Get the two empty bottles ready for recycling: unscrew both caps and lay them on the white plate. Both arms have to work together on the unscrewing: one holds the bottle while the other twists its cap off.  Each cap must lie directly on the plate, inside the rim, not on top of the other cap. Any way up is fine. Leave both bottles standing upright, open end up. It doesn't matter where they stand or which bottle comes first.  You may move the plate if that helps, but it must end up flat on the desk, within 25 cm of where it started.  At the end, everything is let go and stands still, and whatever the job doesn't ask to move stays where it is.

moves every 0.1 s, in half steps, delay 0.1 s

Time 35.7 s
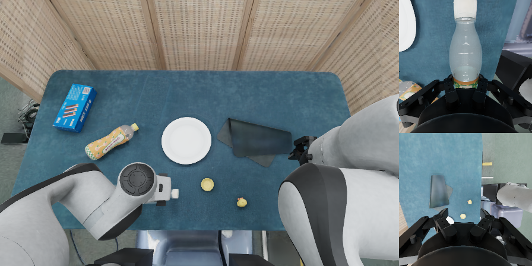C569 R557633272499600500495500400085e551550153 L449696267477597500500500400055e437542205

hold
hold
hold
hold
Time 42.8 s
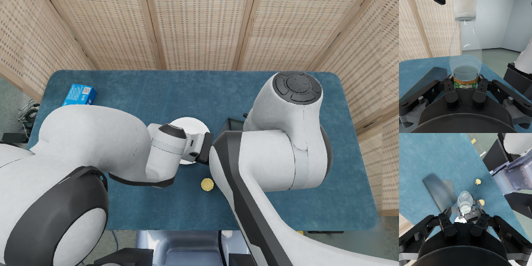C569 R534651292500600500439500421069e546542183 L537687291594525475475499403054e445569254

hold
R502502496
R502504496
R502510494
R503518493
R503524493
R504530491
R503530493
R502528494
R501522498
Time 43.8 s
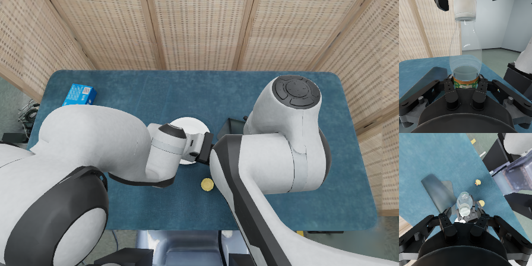C569 R535653291500600500438500421069e546542183 L537687291594525475475499403054e445569254

R500518500
R499516502500498500460
R497516501500498500460
R497516501500498500460
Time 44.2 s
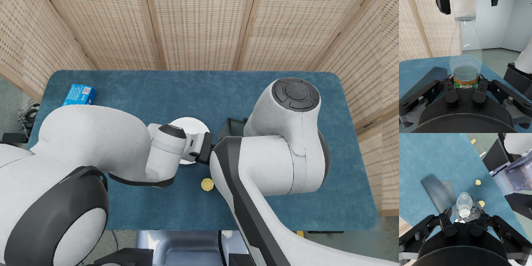C569 R535654291500600500438500421060e546542183 L537687291594525475475499403054e445569254

R500514500500498500460
R500510500500500500463
R501506498499500502471
R501506498499500502471
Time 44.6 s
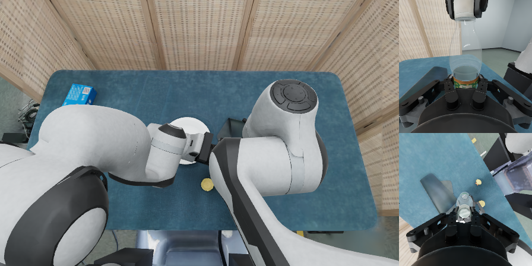C569 R535655291500600500439500421029e546542183 L537687291594525475475499403054e445569254

R501506498499500502471
R501506498
R501506498
R501506498
R501504498 L501496498
R501504498498466499490 L501496498
R501504498498434499490 L501496498
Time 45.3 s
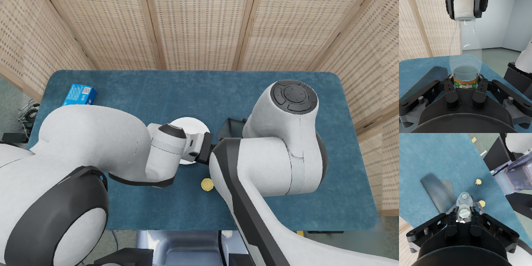C569 R535655291500600500439500420029e546542183 L537687291594525476475499403054e445569254

R501504498498392499490 L501496498
R501504498500366500490 L501496498
R501502498501348498490 L501496498
R501502498502340496490 L501496498
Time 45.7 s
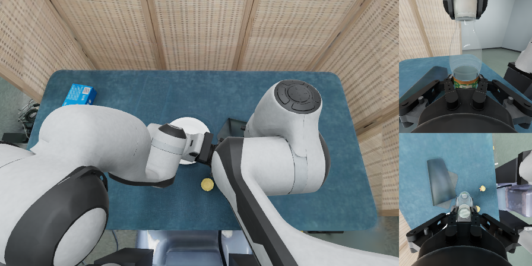C569 R535655292498600500486500401029e548542184 L537687291594525476475499403054e445569254

R502502496500340494490 L501496498
R500502496500342494490
R500500496500372494490
R502496496500400494490
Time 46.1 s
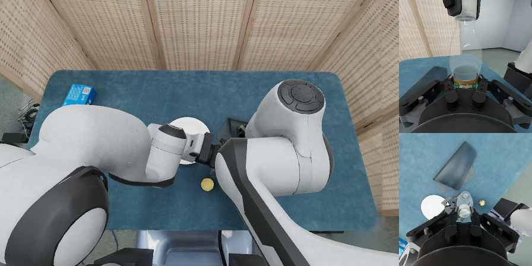C569 R535655292497600501559502420029e551541184 L537687291594525475475499403054e446569254

R502494496499422493490 L502496501
R500490494499428493490 L500496500
R503484493499432493490 L500496500
R503478493499434493490 L500496500
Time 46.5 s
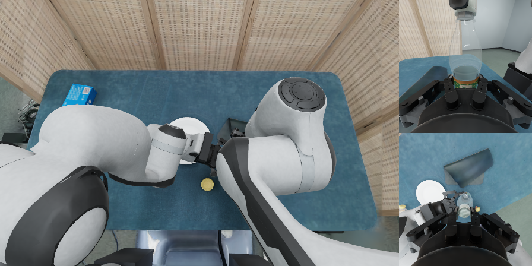C569 R534654292497600501586503449029e552541184 L537687291594525476475499403054e446569254

R503472493499442493490 L500496500
R503468493500450494490 L501496498
R503466493500464494490
R503464493500474494490
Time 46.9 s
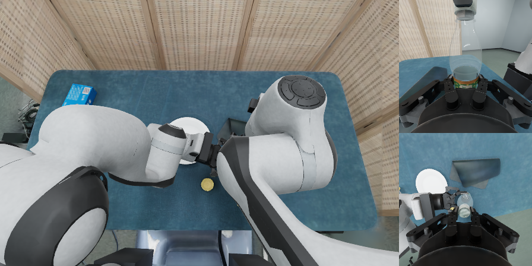C569 R534653292497600500596503473029e553541184 L537687291594525475475499403055e445569254

R503466493500482494490
R503468493500488494490
R503470493500490494490 L498504499
R503470493500492494490 L498506499
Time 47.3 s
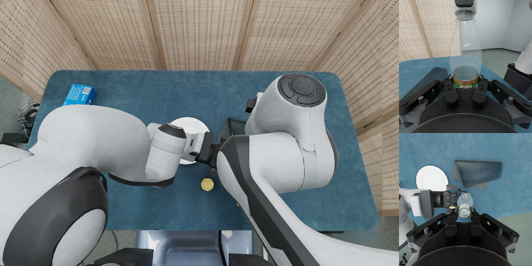C569 R534652292498600499598502480029e554541184 L537686291594524475475499403055e445569254

R503470493500492494490 L498506499
R503472493502494496490 L497506501
R502474494 L495510502
R500480494 L493512501
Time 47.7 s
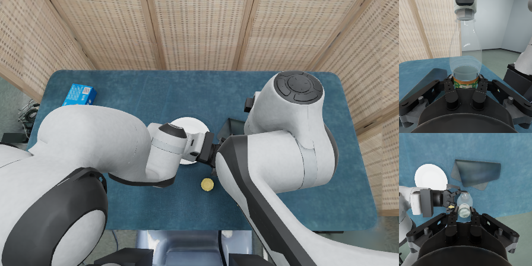C569 R534651292500600499598500483029e554541184 L538685291594524475474500403055e445569254

R502486494 L493512501
R502494496 L493512501
R504502500 L493512501
R506508500 L496512500
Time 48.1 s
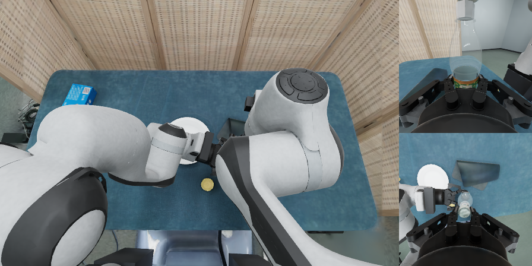C569 R534648291500600500599500484029e555542181 L537685291594524475475500403055e445569254

R506510500 L496510498
R506508502 L499508497
R503506503 L499506497
R502504505 L501504498
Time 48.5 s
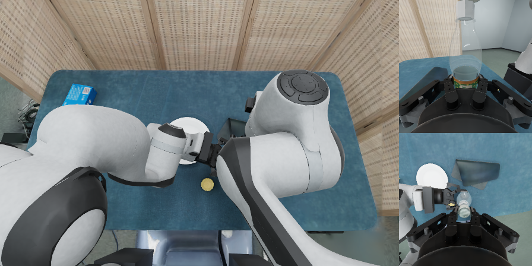C569 R534648290500600499599500483029e555542181 L537686291594525476475499403055e445569254

R501502507
R501502507
R501502507
R500502504
